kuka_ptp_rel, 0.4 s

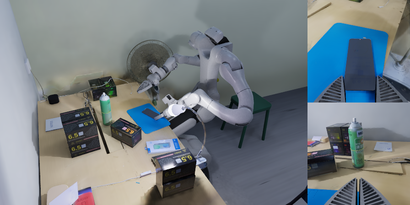R joints -131 -21 14 -159 30 -43 1, 438 -168 151, 88 30 -37, 30 -95 -6, 4. L joints 89 57 22 -148 -48 60 -5, 349 -4 23, 34 -62 -71, -87 -49 1, 60. Camera 841 1251 1062, -28 -78 -56, -94 34 0

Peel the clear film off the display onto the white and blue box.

R: PTP_REL {A1 2.56, A2 9.25, A3 7.35, A4 9.66, A5 18.16, A6 -1.45, A7 10.16}
R: GRIP(22.0)
L: PTP_REL {A1 14.97, A2 3.83, A3 -16.67, A4 -0.54, A5 -2.41, A6 -11.17, A7 -0.55}
L: GRIP(45.9)
